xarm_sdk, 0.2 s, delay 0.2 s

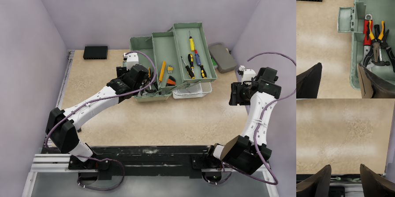R 236 -409 216, 48 0 -88, 0 -100 0, 46. L 367 109 239, 87 20 -45, 17 -98 -10, 60. Camera -161 15 972, 48 -1 -88, -1 -100 0
right.set_servo_cartesian([235.9, -408.9, 216.2, -179.9, -28.6, -0.1])
right.set_gripper_position(426)
left.set_servo_cartesian([366.8, 108.9, 239.1, -167.2, -62.2, -1.6])
left.set_gripper_position(553)

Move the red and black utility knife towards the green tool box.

right.set_servo_cartesian([236.1, -408.8, 216.3, -179.9, -28.6, 0.0])
right.set_gripper_position(436)
left.set_servo_cartesian([340.6, 170.3, 195.8, -169.7, -57.3, 4.6])
left.set_gripper_position(561)
